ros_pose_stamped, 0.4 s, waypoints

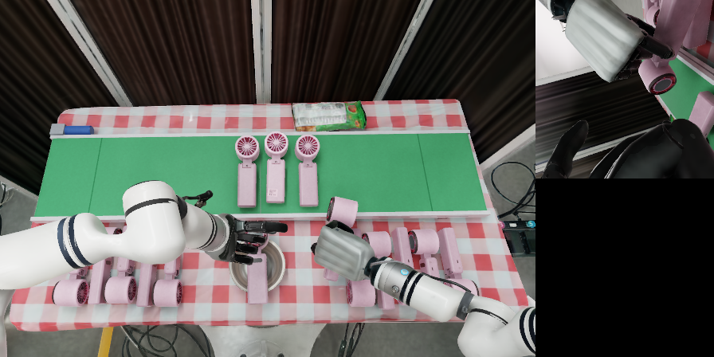R 357 -152 134, 10 -12 -99, 23 97 -9, 27, tips -28 99 110, -47 121 132, -42 84 79, -49 82 58, -69 84 49. L 361 -19 234, 39 -90 -19, 14 26 -95, 67, tips 19 86 127, 36 141 141, 40 86 94, 46 86 65, 62 90 52. Camera 209 -6 889, 37 1 -93, 3 -100 0
right_pose: {position: {x: 0.3572, y: -0.1518, z: 0.1335}, orientation: {x: 0.115, y: 0.990, z: -0.052, w: 0.056}}
right_gripper: {position: 0.0272}
right_thumb: {thumb_x: -0.0275, thumb_y: 0.0991, thumb_z: 0.1099}
right_index: {index_x: -0.0466, index_y: 0.1214, index_z: 0.1323}
right_middle: {middle_x: -0.0416, middle_y: 0.0841, middle_z: 0.0794}
right_ring: {ring_x: -0.0495, ring_y: 0.0822, ring_z: 0.0576}
right_little: {little_x: -0.0686, little_y: 0.0836, little_z: 0.0491}
left_pose: {position: {x: 0.3610, y: -0.0185, z: 0.2340}, orientation: {x: -0.067, y: 0.769, z: -0.603, w: 0.202}}
left_gripper: {position: 0.0674}
left_thumb: {thumb_x: 0.0192, thumb_y: 0.0863, thumb_z: 0.1266}
left_index: {index_x: 0.0362, index_y: 0.1405, index_z: 0.1410}
left_middle: {middle_x: 0.0397, middle_y: 0.0856, middle_z: 0.0941}
left_ring: {ring_x: 0.0458, ring_y: 0.0859, ring_z: 0.0654}
left_little: {little_x: 0.0623, little_y: 0.0902, little_z: 0.0523}

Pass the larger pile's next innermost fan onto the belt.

right_pose: {position: {x: 0.4099, y: -0.1291, z: 0.1751}, orientation: {x: 0.350, y: 0.935, z: -0.006, w: 0.056}}
right_gripper: {position: 0.0069}
right_index: {index_x: -0.0466, index_y: 0.1207, index_z: 0.1322}
left_pose: {position: {x: 0.3622, y: -0.0194, z: 0.2335}, orientation: {x: -0.286, y: 0.693, z: -0.575, w: 0.327}}
left_gripper: {position: 0.0729}
left_thumb: {thumb_x: 0.0192, thumb_y: 0.0866, thumb_z: 0.1263}
left_index: {index_x: 0.0362, index_y: 0.1400, index_z: 0.1409}
